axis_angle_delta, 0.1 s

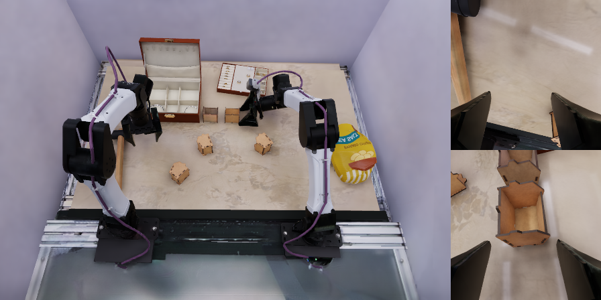R 457 -69 31, -2 95 -33, 98 -5 -21, 79. L 302 283 82, 9 15 -99, 33 -94 -11, 73. Camera -193 -7 960, 47 0 -88, 3 -100 2

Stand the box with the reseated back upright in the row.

right position: -0.2 -1.4 2.5; rotation: 0.95 -0.15 0.28 2.1; gripper: 8.0
left position: 0.3 -7.6 3.1; rotation: -0.16 -0.61 0.77 5.8; gripper: 7.4
